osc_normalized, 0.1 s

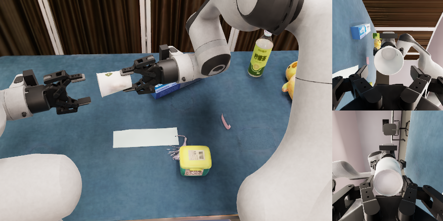R 438 110 172, -34 94 0, -1 0 -100, 55. L 395 222 173, 34 -94 0, 1 0 100, 85. Camera -171 -2 747, 65 -1 -76, 1 -100 3

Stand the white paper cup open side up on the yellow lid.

[0.000, 0.000, 0.000, 0.000, 0.000, 0.000, -0.30, 0.020, -0.045, 0.000, 0.000, 0.000, 0.000, -0.99]
